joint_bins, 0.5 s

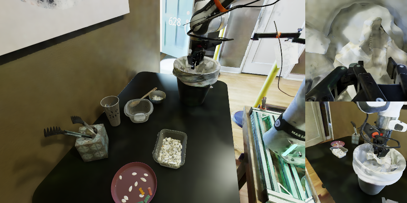R joints -14 10 -22 -126 4 134 -9, 443 -319 251, -2 0 -100, 50 87 -1, 40. Camera 352 564 655, 32 -72 -61, -93 -38 -3

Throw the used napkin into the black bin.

128 130 128 127 130 132 126 189
